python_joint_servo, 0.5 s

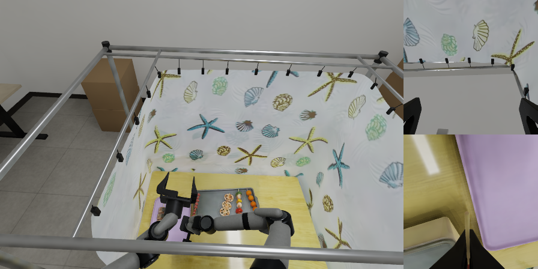R joints -66 24 -96 -113 -42 15 -61, 315 73 117, 21 9 -97, 17 98 13, 1. L joints -147 88 -125 -149 -87 14 -45, 324 100 578, 99 -8 13, 7 99 10, 89. Camera -65 16 1212, 69 2 -72, 6 -100 2
right.servo_j([-1.150, 0.415, -1.668, -1.975, -0.739, 0.263, -1.070])
right.gripper.move(0.001)
left.servo_j([-2.572, 1.529, -2.185, -2.605, -1.527, 0.238, -0.792])
left.gripper.move(0.089)

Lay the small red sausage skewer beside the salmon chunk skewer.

right.servo_j([-0.920, -0.026, -1.699, -1.538, -0.850, 0.155, -1.059])
right.gripper.move(0.000)
